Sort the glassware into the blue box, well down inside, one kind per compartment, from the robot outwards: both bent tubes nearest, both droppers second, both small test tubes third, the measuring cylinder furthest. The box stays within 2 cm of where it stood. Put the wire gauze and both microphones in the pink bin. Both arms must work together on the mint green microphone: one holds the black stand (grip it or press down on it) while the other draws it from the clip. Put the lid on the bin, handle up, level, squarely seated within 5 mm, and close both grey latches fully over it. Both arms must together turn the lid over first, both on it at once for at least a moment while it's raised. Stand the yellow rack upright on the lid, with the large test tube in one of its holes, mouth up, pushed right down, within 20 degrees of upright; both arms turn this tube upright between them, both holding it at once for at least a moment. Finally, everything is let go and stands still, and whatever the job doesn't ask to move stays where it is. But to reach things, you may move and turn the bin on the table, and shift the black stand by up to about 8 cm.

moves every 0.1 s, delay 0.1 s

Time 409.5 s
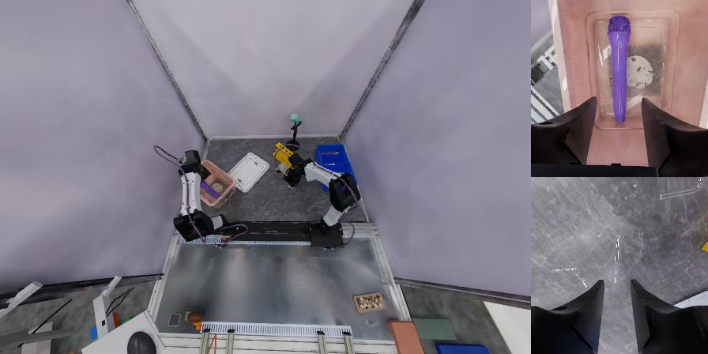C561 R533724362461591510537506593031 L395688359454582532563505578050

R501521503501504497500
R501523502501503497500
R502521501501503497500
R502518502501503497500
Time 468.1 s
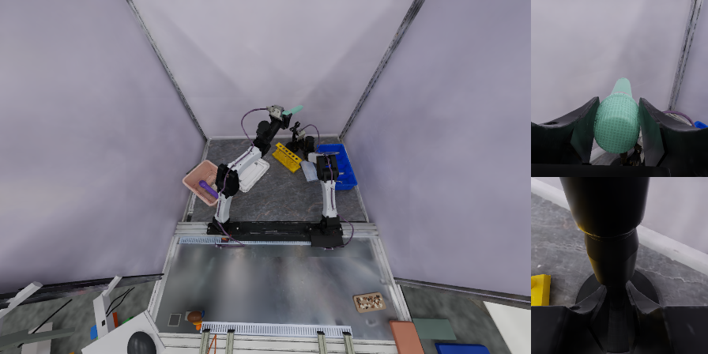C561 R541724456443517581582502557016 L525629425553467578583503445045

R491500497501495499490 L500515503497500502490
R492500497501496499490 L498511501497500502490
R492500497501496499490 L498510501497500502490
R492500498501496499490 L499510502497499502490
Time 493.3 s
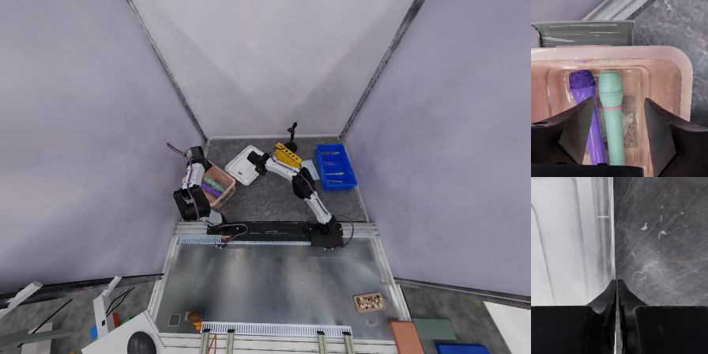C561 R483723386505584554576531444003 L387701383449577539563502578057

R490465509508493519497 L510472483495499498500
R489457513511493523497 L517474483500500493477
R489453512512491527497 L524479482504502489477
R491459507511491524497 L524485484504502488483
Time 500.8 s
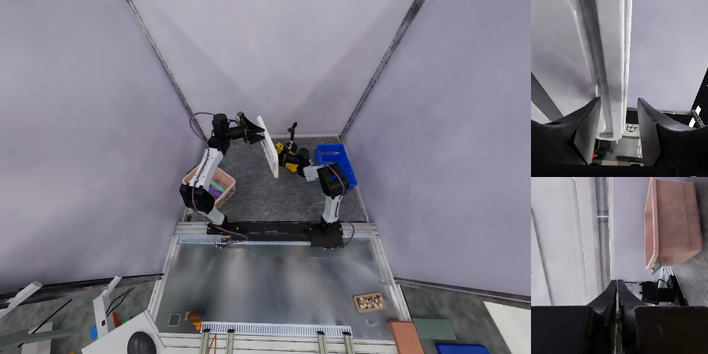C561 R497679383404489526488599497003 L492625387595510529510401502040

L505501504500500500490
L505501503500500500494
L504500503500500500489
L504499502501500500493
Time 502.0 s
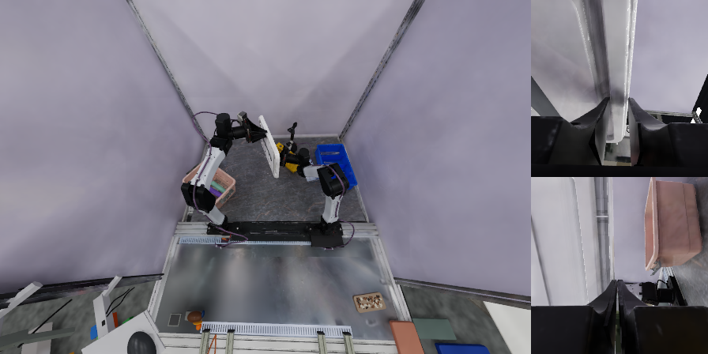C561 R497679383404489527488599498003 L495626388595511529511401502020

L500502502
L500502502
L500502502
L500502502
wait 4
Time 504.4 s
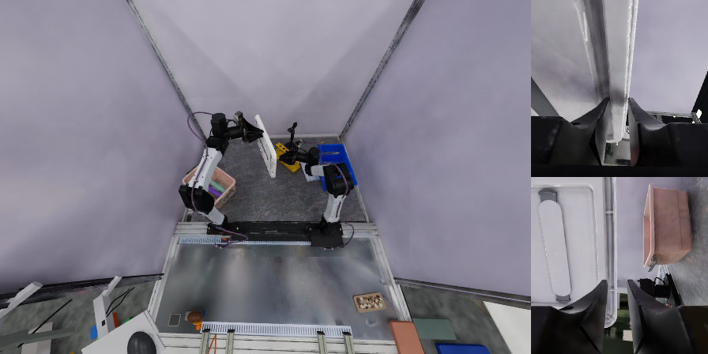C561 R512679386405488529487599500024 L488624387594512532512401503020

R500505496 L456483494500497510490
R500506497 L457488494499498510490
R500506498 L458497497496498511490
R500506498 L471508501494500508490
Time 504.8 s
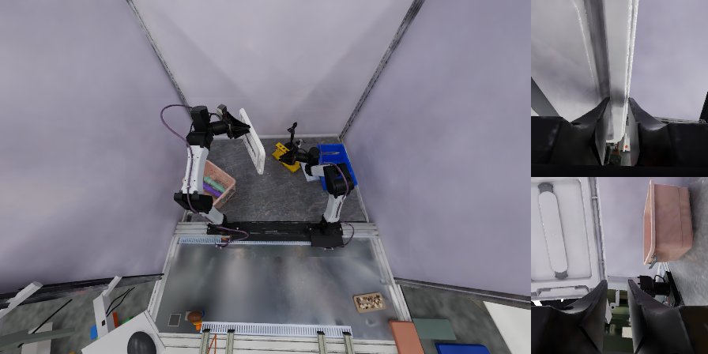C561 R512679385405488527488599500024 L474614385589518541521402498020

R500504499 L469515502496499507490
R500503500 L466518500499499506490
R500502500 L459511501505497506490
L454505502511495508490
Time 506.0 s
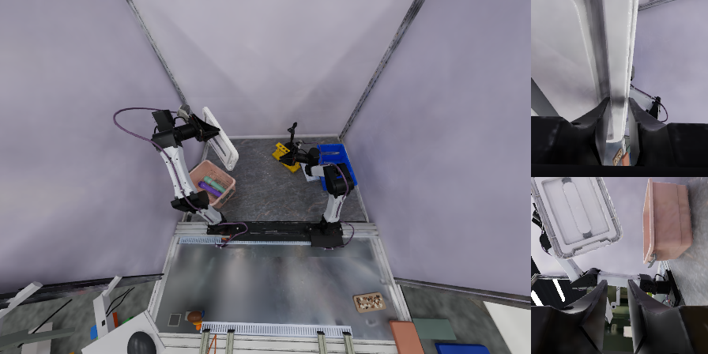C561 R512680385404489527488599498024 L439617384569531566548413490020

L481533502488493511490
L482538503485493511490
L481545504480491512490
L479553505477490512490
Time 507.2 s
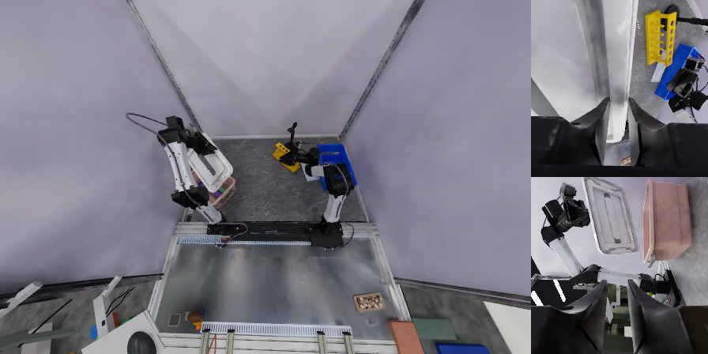C561 R512680385404489527488599498024 L424651383530581551572446543020

L479560501472486512490
L479560500472486512490
L479560498471486512490
L479558498471486512490
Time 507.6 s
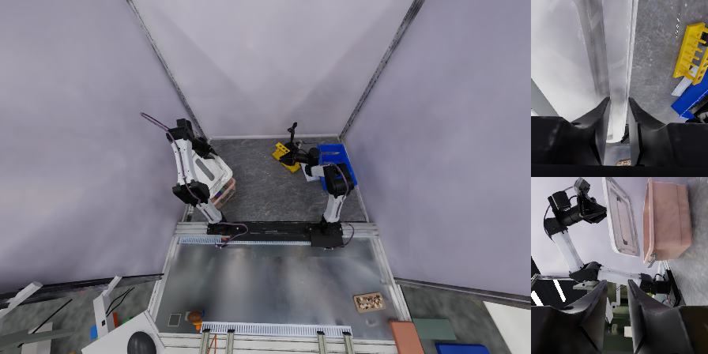C561 R512680385404489527488599498024 L419666384514593535572466561020

L484546497477489509490
L487543494478491508490
L489539492480492507490
L491536492481493506490
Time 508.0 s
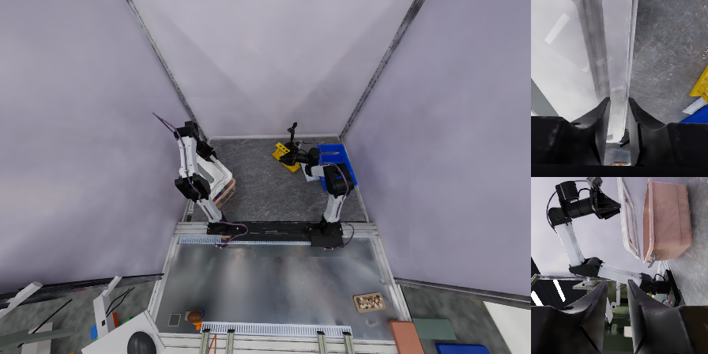C561 R512680385404489527488599498024 L414676385503598521568483571020

L494537492481494504490
L495535492482495502490
L497532491484497501490
L498529491485497500490
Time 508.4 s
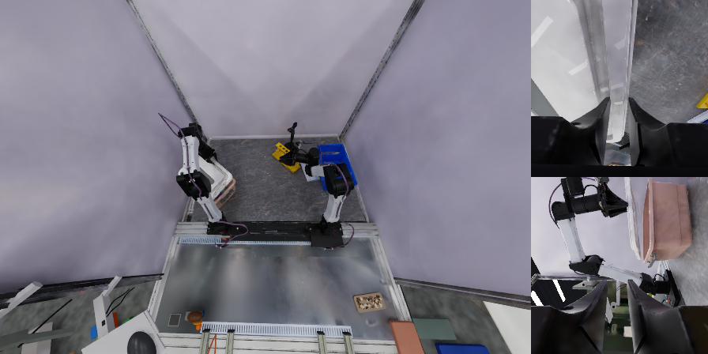C561 R512680385404489527488599498024 L413683385499599512566492575020

L498527491486498500490
L499526492487498500490
L499527492487498500490
L499527492487499500490
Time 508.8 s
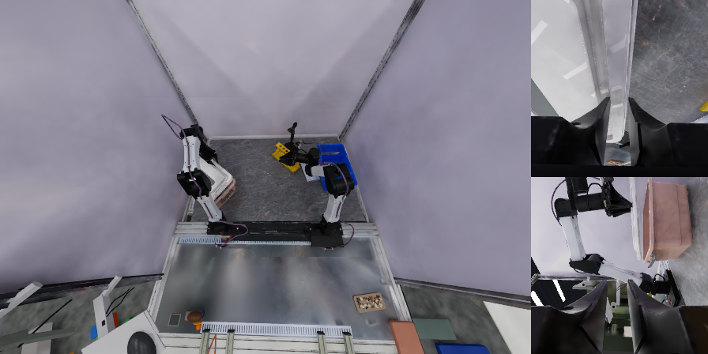C561 R512680385404489527488599498024 L412686384499600507565495576020

L499524494488499500490
L499521495489499500490
L499518495490499500490
L499516494491499500490
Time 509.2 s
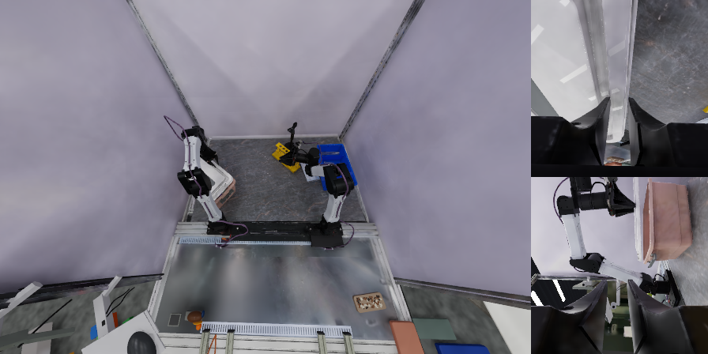C561 R512680385404489527488599498024 L412689384499600504565498576020

L499515494491499501490
L500515494491499501490
L500513494492499500490
L500509494494499500490
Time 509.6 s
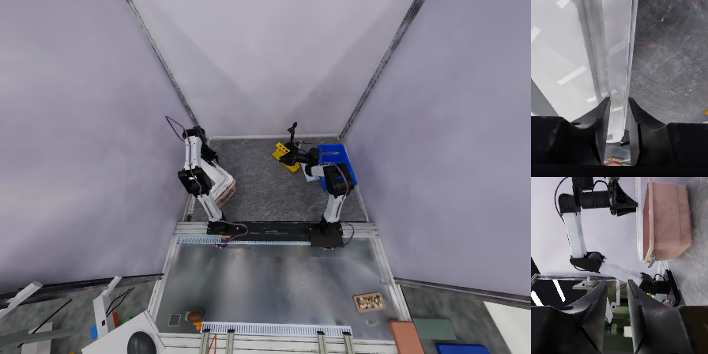C561 R512680385404489527488599498024 L412691384498600501565500576020

L500503494496499500490
L500500494
L500499495
L500499497
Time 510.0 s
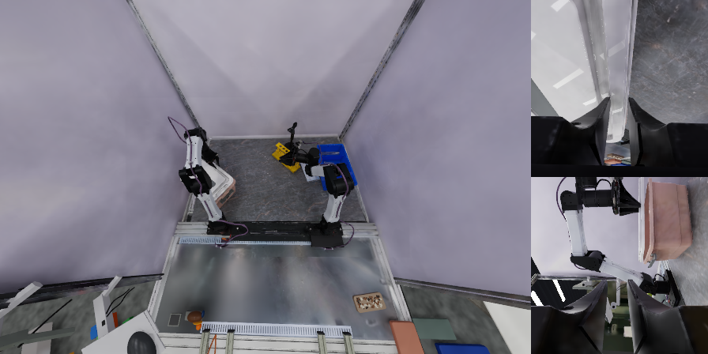C561 R512680385404489527488599498024 L412693384498600498564503577020

hold
hold
hold
hold
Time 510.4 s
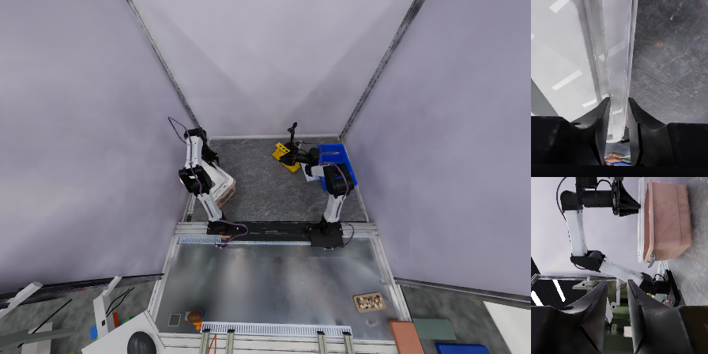C561 R512680385404489527488599498024 L412693383498600496564504577020

hold
R502502504502499497530 L501501503499500501490
R503505508505499493530 L502503505497499501490
R505508513509498487522 L502505507495498502490
R506507519513497482500 L502505510495498503490
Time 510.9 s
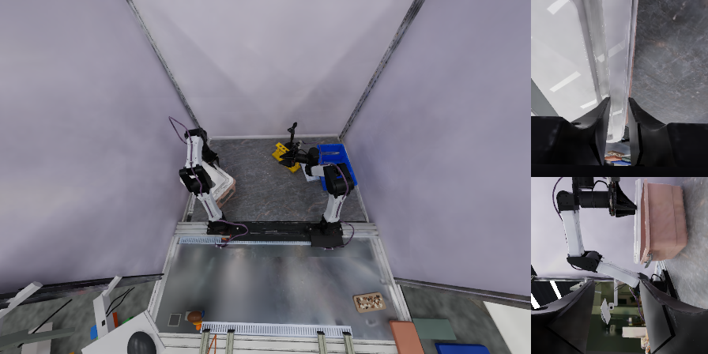C561 R512682386404492527492600499053 L412694383498600494564506577020

R508505522516495479500 L502503509496498503490
R509506520517494477500 L501501504496498503490
R509510516516493476500 L500501499497499502490
R510515513515493475500 L500501497497499501490
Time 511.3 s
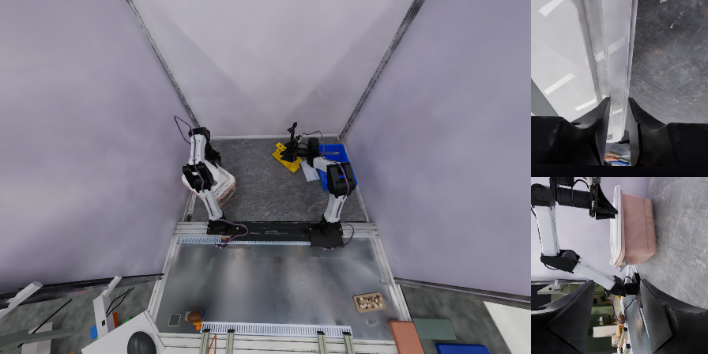C561 R514684394404506526510598514053 L413698386496599490562510578020

R510521513513494475500 L500502497
R511528515512495474500 L501504497
R512534516510496473500 L502504494
R513534517510496473500 L503504491
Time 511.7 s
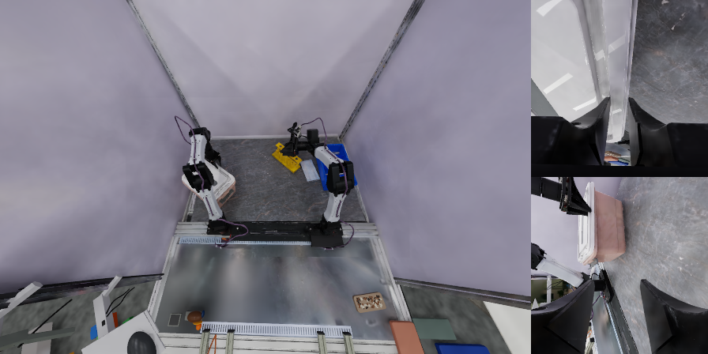C561 R516685400406523524530589533053 L413699386495599489562512578020

R513529517511496473500 L505502490
R513526518512496474500 L506501489
R513524518513496474500 L505501489
R511523518513496474500 L505499490
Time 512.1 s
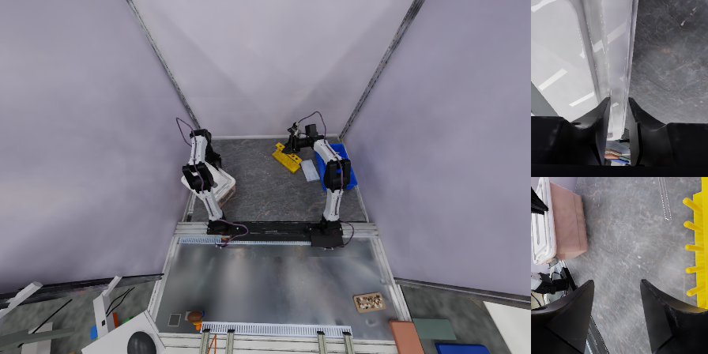C561 R521692407413542527550574544053 L413700383495599487561513578019

R509522519513495474500 L505498488
R508521520514495474500 L506498487
R509520521514495474500 L505500491502500500490
R510520521514496474500 L503503495503500501490
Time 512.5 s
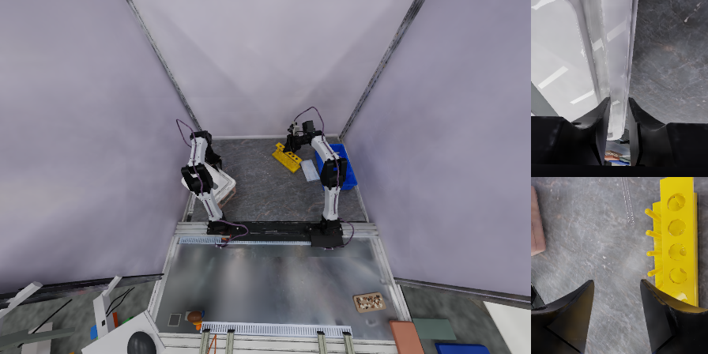C561 R524698413425558531564553556053 L414700381495599488562512578019

R510518522514496474500 L502504498504500501490
R510517523514496475500 L501506500505500501490
R509516522514496477500 L501506501504500501490
R508514521513497479500 L501506501
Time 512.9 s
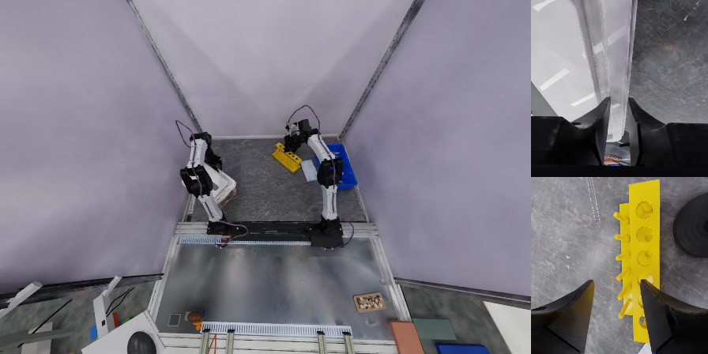C561 R527703419438569537571528564053 L415700380495600492562509578019

R506510516509498484500 L501506501
R503508515508498488500 L501505501
R501507514507498491500 L501505501
R500508512506499492500 L501505501
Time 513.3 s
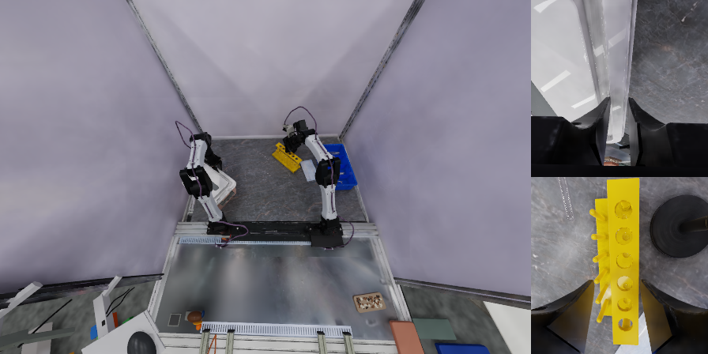C561 R530706422449575542572512568053 L415700380494600494561508578019

R497507511505499495500 L501505501
R495509509504499497500 L501505500
R494512508503499499500 L501505500
R493515506 L501505500
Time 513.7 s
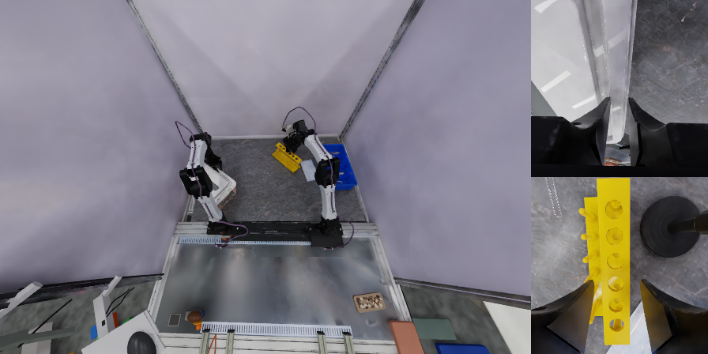C561 R532707424453576544572505569053 L415700380494600494561508578019

R493514504 L501505500
R493510504 L501505500
R493506505 L501505500
R493506504 L501505500
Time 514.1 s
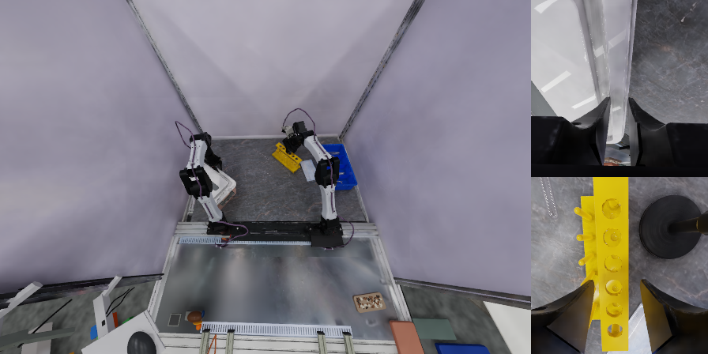C561 R532709424453576545572504569053 L415700380494600494561508578019

R493506503 L501505500
R493506503 L501505500
R494506502 L501505500
R495507501 L501505500
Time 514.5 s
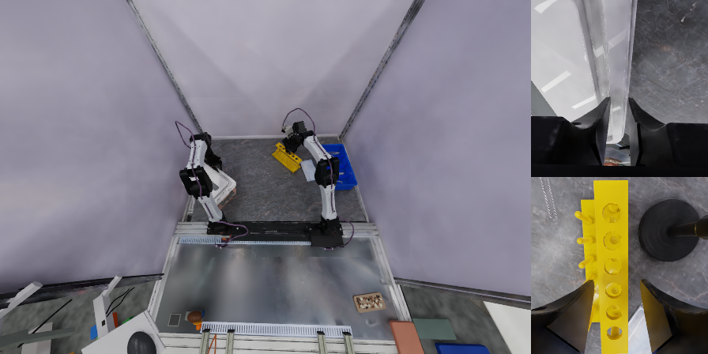C561 R531709425453576545572503569053 L415700380494600494561508578019

R498504501 L501505500
L501505500
L501505500
L501505500
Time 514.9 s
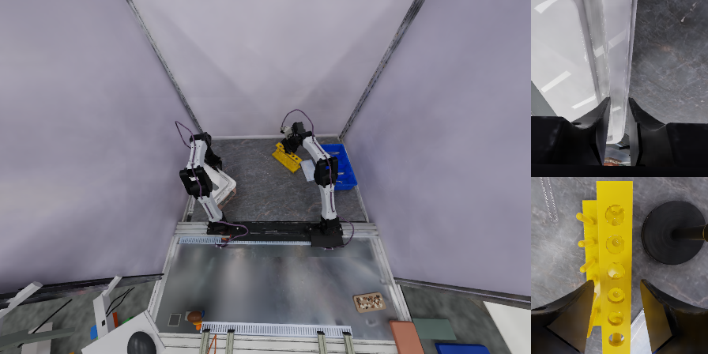C561 R530711425453576545572503570053 L415700380494600494561508578019

L501505500
L501505500
R500506500 L501500500
R501513499 L500495500
R501520499 L500495500
R501520499 L500495501
R500509502 L500495501
R499504504 L500495501
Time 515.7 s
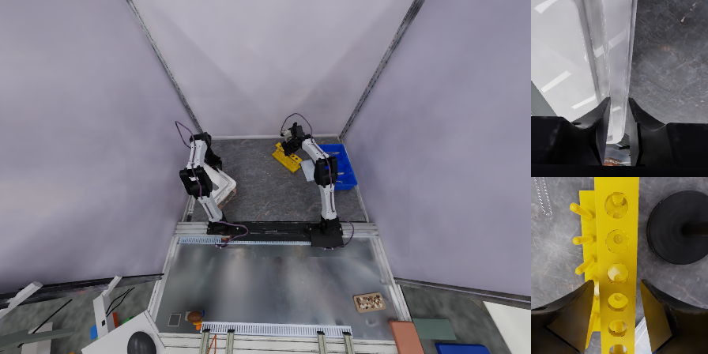C561 R530718424453577543572505570053 L415700380494600494561508578019

R500504503 L500495501
R500504502 L500495501
R501504500 L500495501
L500496501
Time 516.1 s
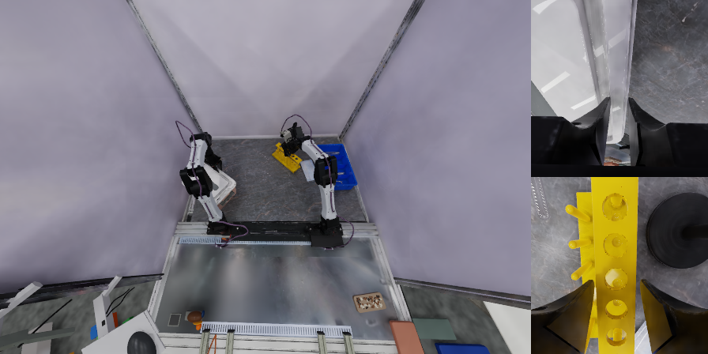C561 R530720425453576544572504570053 L415700380494600493561509578019

L500496501
L500497501
L500498501
R501499499500500500460
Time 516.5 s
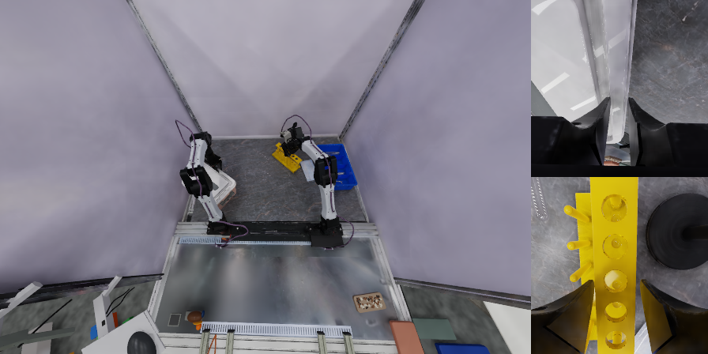C561 R530720425453576545572504570053 L415699380494600493561509578019

R501498500500500500460
R501497500500500500460
R501497500500500500462
R501497500500500500462
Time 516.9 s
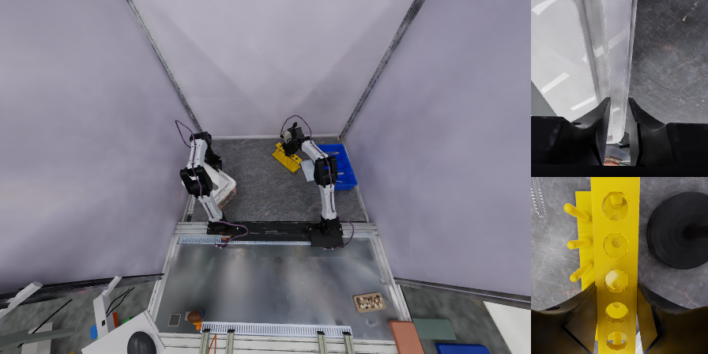C561 R530721425453576545572504570038 L415699380494600493561509578019

R501497500500500500462
R500497500
R500497500
R500494500
R500491500
R500488500
R500487500
R500487501
R500488503
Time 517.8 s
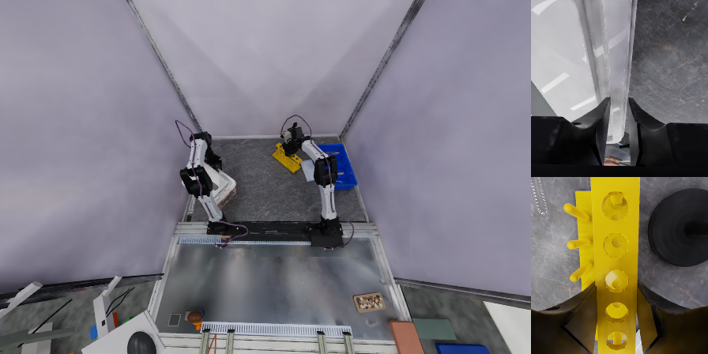C561 R530720424453577543572505570039 L415699380494600493561509578019

R499488504
R499489505
R498488505
R499489505503500501490
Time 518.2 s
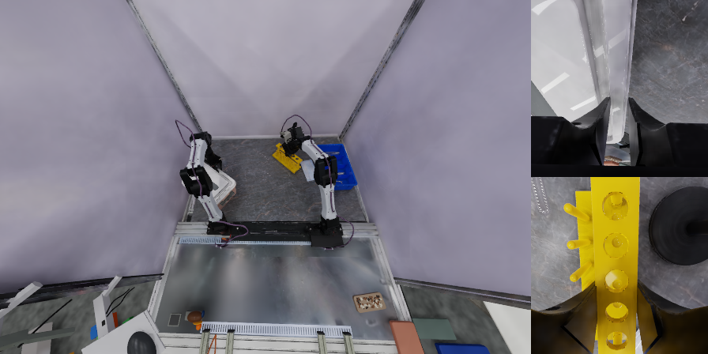C561 R530720423453578543572505570039 L415699380494600493561509578019

R498490505503500501490
R499494503
R499494503
R499495503
R499495502
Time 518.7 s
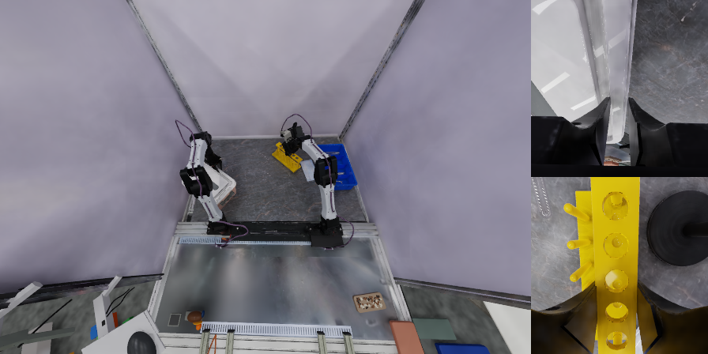C561 R530718424453577544572504570039 L415699380494600493561509578019

R499497501
R500498501
R500498501
R500498501
R499498501
R500498501
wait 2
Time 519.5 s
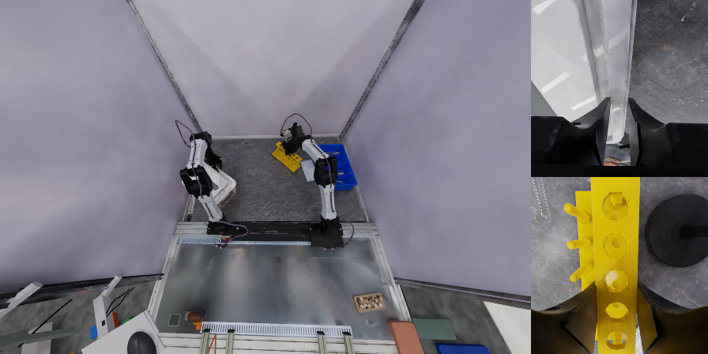C561 R530718425453576544572504570039 L415699380494600493561509578019

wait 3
R500487498
R500475498
R498465487
R496459477
R496464467498501499490
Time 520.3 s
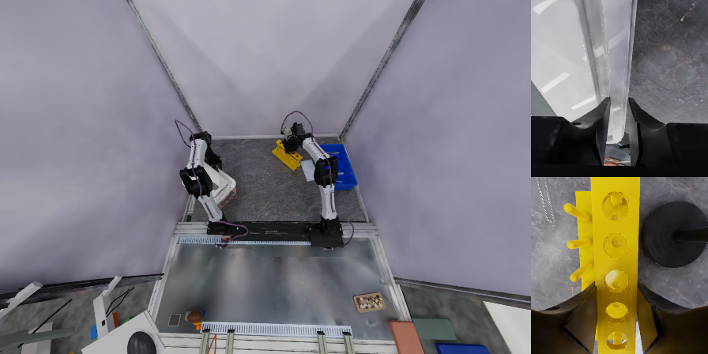C561 R530712425452575546572503570039 L415699380494600494561509578019

R493474457497502499490 L502501500501500499490
R491488449494502498490 L505501500501500497490
R491500445492502498490 L507502500500500496490
R493505462493503498490 L506503498499500497490
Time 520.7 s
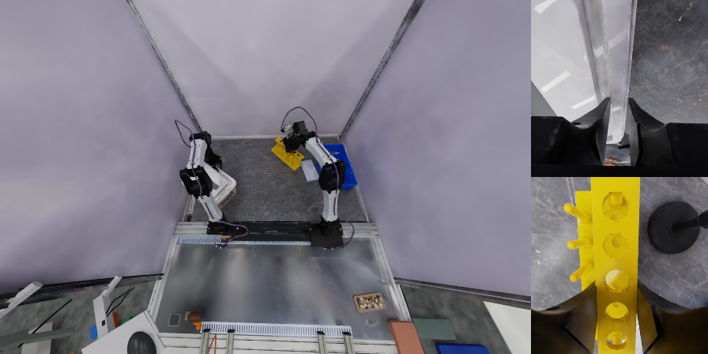C561 R528698415452573548572501570039 L415698381495600495561507579019

R494502465495503499490 L507504498499500497490
R495500464495504499490 L508504498499500496490
R495500455495504498490 L510505498499500495490
R494498465496503499490 L510505498498500495490
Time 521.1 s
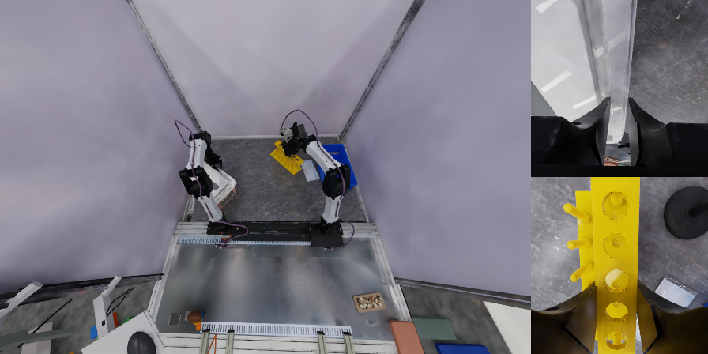C561 R526695404453574547572502569039 L415698381495600495562506579019

R493496465497503499490 L513505497498500496490
R494498464496503499490 L515505498498500496490
R495503456494504498490 L517506498498500496490
R495505465494503497490 L514506498498499496490
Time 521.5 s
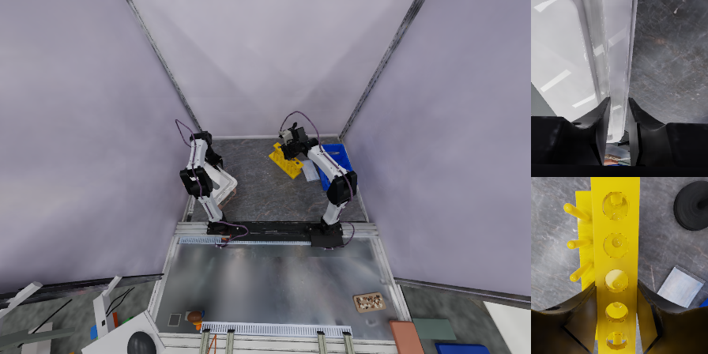C561 R524689394452573549573502568039 L418698381497600496562505578019

R496502463494503497490 L514506497498498497490
R497503462494504497490 L515505497498498497490
R498505454493505496490 L517505497498497497490
R498507462493504497490 L515506498498498497490
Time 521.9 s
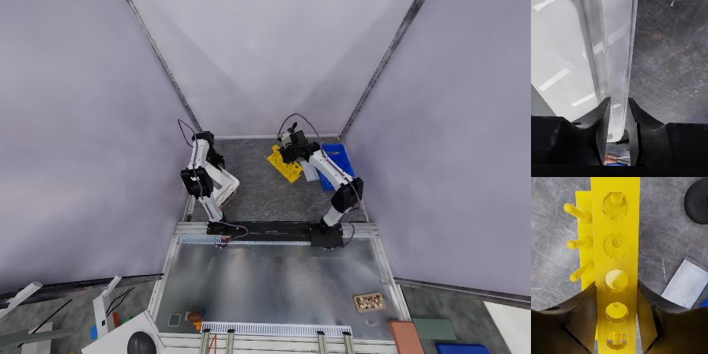C561 R521684384451572550573502568039 L421698381498600496562504578019

R498504463493504497490 L515506497497496497490
R499505463493505496490 L517506497497494498490
R499507456492505495490 L522506497497493498490
R500510463493504495490 L519506497497494498484
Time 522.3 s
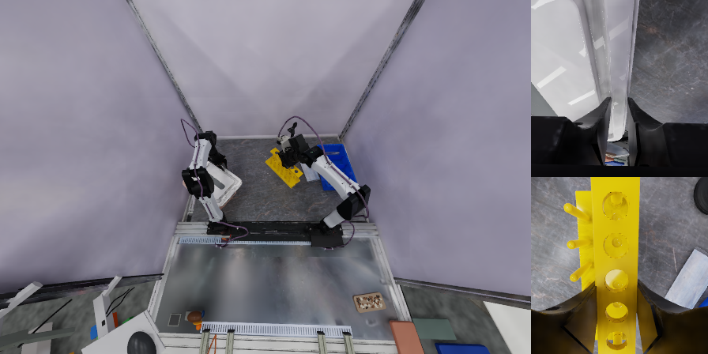C561 R518678373451571551574503567039 L424698381499600496560504580017

R501507463493504495490 L519506498497493498486
R502507464494506495490 L518506498497492498486
R499507458493506494490 L521506497497491498486
R498504454493505494490 L525506497497490498490
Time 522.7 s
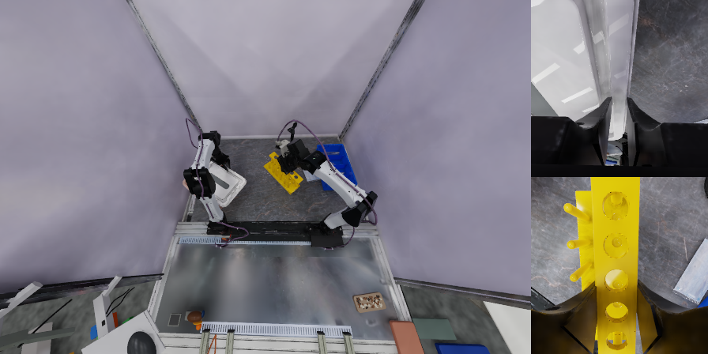C561 R516674362451571550574504567039 L429698381500600496557503582016

R500502455493506494490 L529506497497490498490
R503504467494507494490 L523506498497491498490
R503502472495507494490 L524506498497490498490
R502499475497507495490 L526506498497488498490
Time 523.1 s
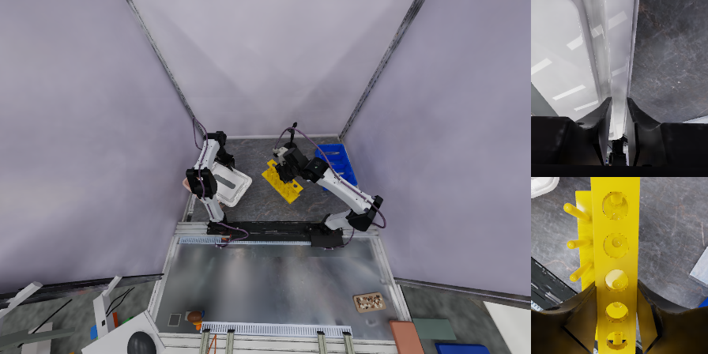C561 R514672348451573548574505567039 L437698381501600496552503585016

R501497479498506496490 L531506497497488499490
R501497483499505496490 L534506497497487498490
R504500492499506496490 L534505497496487498490
R504503499499506495490 L532505498496486498490
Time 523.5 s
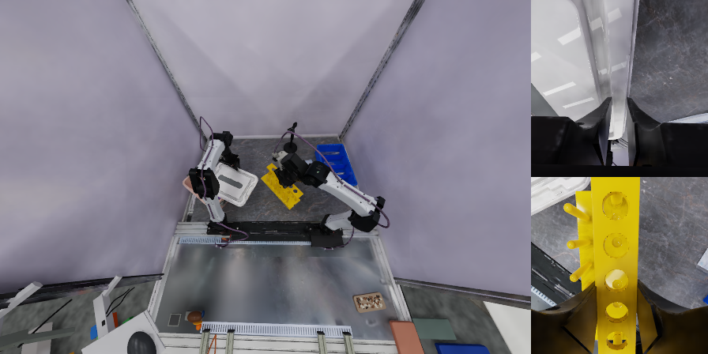C561 R513669341452574548575506566039 L445698381501600496545503589016

R504506502499505495490 L531505498496486499490
R503505502499504496490 L532505499496486499490
R501506502499503496490 L532505500496486499490
R501506502499502496490 L532505501496486498490
